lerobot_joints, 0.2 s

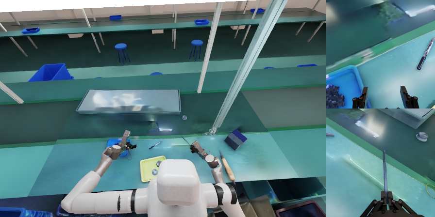R joints -19 28 1 -112 0 24 27, 438 -216 63, 75 39 -53, 55 -82 18, 3. L joints -19 81 35 -112 -75 39 0, 458 319 132, 58 -29 -76, -44 -90 0, 63. Camera -92 43 1219, 66 -2 -75, -6 -100 -3
{"right_j1.pos": -18.8, "right_j2.pos": 27.6, "right_j3.pos": 0.7, "right_j4.pos": -111.9, "right_j5.pos": -0.1, "right_j6.pos": 24.5, "right_j7.pos": 26.9, "right_grip.pos": 5, "left_j1.pos": -18.5, "left_j2.pos": 81.0, "left_j3.pos": 35.2, "left_j4.pos": -111.8, "left_j5.pos": -75.1, "left_j6.pos": 38.6, "left_j7.pos": 0.2, "left_grip.pos": 89}

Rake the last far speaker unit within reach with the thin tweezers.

{"right_j1.pos": -13.8, "right_j2.pos": 28.3, "right_j3.pos": -0.7, "right_j4.pos": -108.6, "right_j5.pos": -0.9, "right_j6.pos": 25.4, "right_j7.pos": 27.5, "right_grip.pos": 0, "left_j1.pos": -18.5, "left_j2.pos": 81.0, "left_j3.pos": 35.2, "left_j4.pos": -111.8, "left_j5.pos": -75.1, "left_j6.pos": 38.6, "left_j7.pos": 0.2, "left_grip.pos": 89}
